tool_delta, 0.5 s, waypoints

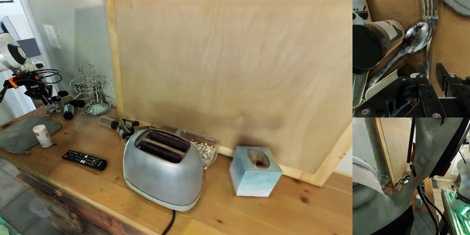R -681 503 824, 19 98 7, -96 20 -22, 20. Camera 548, 3 57 82, 100 -5 0

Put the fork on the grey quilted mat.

R502500529500498502500
